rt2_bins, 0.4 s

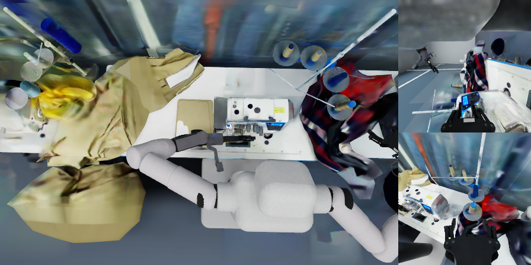R 263 -429 437, 75 31 -58, 37 -93 -2, 70. L 243 12 205, 5 -100 -4, -1 4 -100, 24. Camera 79 250 1416, 15 1 -99, 3 -100 0

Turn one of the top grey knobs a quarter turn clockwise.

0 128 128 128 128 128 128 0 128 130 127 128 129 129 168
